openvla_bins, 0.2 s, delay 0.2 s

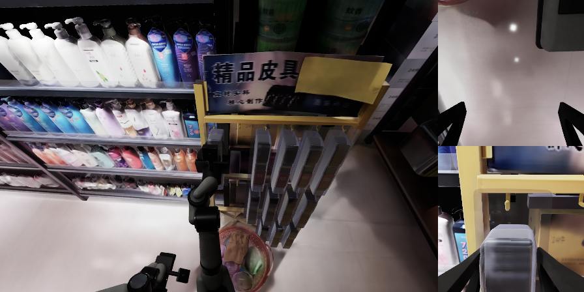R -13 -5 658, 7 -82 58, 100 3 -8, 49. L -213 526 813, 6 64 77, -15 77 -62, 90. Base. Camera 1511, -4 -64 -77

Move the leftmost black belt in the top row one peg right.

138 134 117 129 128 130 110 128 128 128 128 128 128 254 128 128 128
